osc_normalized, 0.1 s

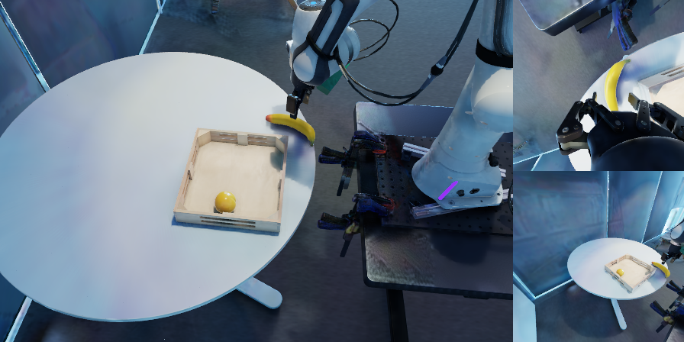R 378 -230 79, 0 0 -100, 43 90 0, 71. Camera 416 628 906, 7 -59 -80, -99 -11 0

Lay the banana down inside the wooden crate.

[-0.002, -0.003, 0.000, 0.000, 0.000, 0.000, -0.71]
